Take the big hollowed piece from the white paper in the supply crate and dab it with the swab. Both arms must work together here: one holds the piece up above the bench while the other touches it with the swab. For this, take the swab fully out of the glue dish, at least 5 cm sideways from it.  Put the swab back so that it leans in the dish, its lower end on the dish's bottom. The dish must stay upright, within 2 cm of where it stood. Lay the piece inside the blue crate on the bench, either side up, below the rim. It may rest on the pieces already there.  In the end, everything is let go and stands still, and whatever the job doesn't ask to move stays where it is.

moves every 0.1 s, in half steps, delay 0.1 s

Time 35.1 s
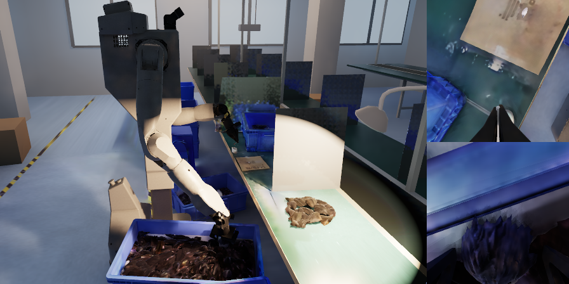C520 R516757588512593536592504461085e436627583 L539666706546584473420526446002e408641738 E500555

hold
R497502504
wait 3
R498502502500500500495
R498502502500500500495
R498502502500500500490
R498502502500500500490
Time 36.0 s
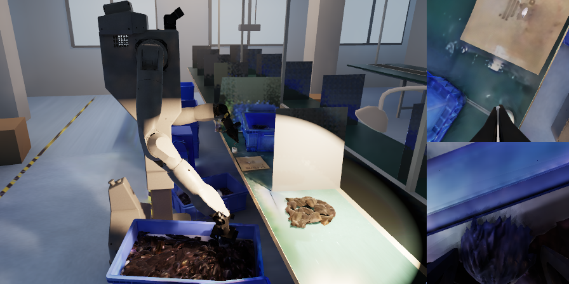C520 R516757588512592536592503461079e436627583 L539666706546584473420526446002e408641738 E500555

R498502502500500500490
R496502501500500502490
R498502502500500500495
R498502502500500500495
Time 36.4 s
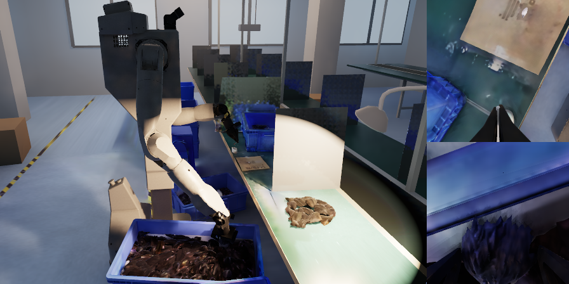C520 R516757588512592536592503461074e436627583 L539666706546584473420526446002e408641738 E500555

R496502501500500500495
R496502501500500500505
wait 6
R496494499
R496488497
R494466485
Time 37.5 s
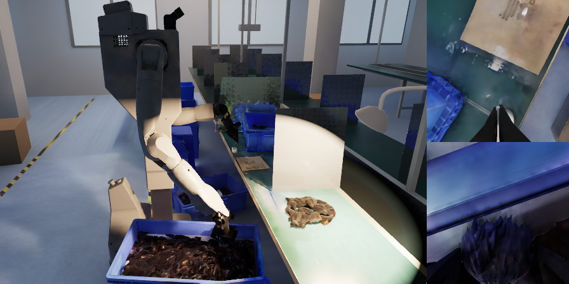C520 R516757588513592536592503461074e435626582 L539666706546584473420526446002e408641737 E500555

R493448475
R495430473500500502490 L498494500496502499500e498498488
R505420464496502499495 L496488497492504499500e495498489
R500500500500500500490 L500500500500500500500
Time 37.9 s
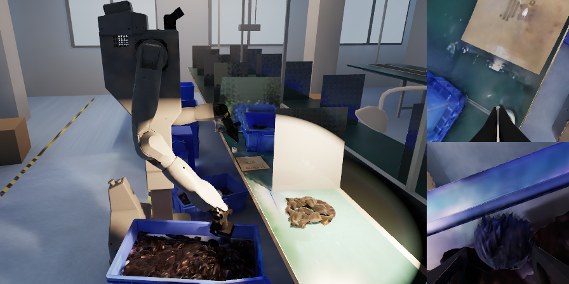C520 R514748588511592537592504460062e429623577 L539665706546584471420526447002e408641737 E500555

R500500500500500500490 L500500500500500500500
R499498508500502502490
R511478509502500498490
R511488479498502500490
